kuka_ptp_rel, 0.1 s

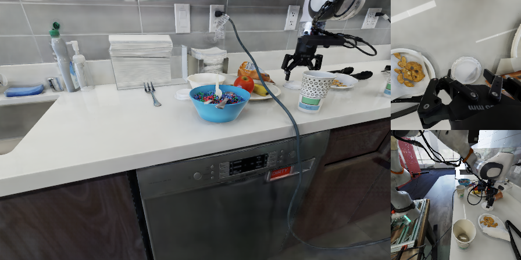R joints -30 31 19 -102 -12 131 26, 638 -134 28, -2 2 -100, 53 85 1, 88. Camera 197 662 248, 73 -46 -50, -54 -84 0

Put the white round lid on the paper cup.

PTP_REL {A1 0.10, A2 0.16, A3 -0.08, A4 -0.03, A5 -0.25, A6 0.21, A7 0.19}
GRIP(88.2)
